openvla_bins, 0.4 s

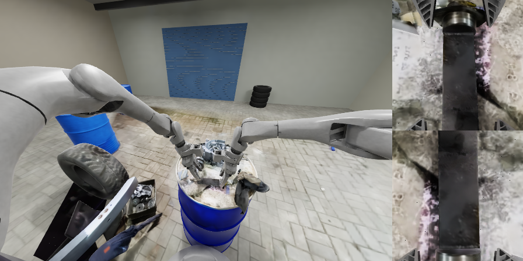R 155 300 689, -17 83 53, 17 -50 85, 63. L 19 269 698, 41 82 40, -18 51 -84, 58. Base. Camera 669, 0 -86 -51

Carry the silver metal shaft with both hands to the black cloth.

126 136 134 128 128 128 136 135 144 136 128 127 128 131 128 128 128
